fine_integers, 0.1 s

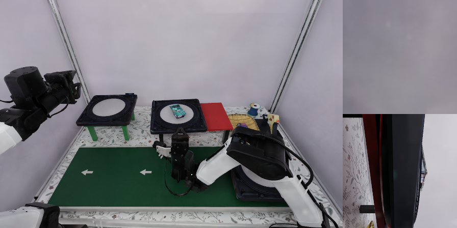R 341 -19 137, 100 -4 1, -1 2 100, 66. L 359 354 404, 100 -7 -2, 2 0 100, 41. Camera -200 -4 667, 80 3 -60, 2 -100 -2
34150,-1869,13679,12072,11822,11688,6559,35858,35355,40389,12533,11693,11498,4113

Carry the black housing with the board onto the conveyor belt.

35141,-1121,14081,11732,12304,12233,6490,35858,35358,40407,12528,11670,11517,4096
